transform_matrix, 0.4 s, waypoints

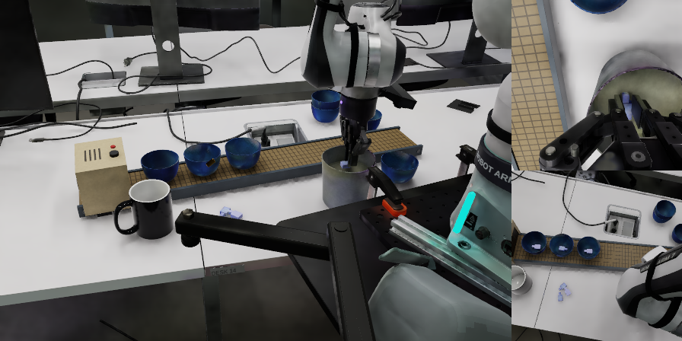R 416 -11 92, 1 0 -100, -98 17 -1, 16. Camera -384 528 667, 79 -30 -54, -36 -93 0
matrix: -0.173 -0.985 0.009 0.416 -0.985 0.173 0.001 -0.011 -0.002 -0.009 -1.000 0.092; gripper: 0.016

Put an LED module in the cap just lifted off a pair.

matrix: -0.140 -0.990 -0.001 0.412 -0.990 0.140 0.003 -0.050 -0.002 0.001 -1.000 0.149; gripper: 0.000
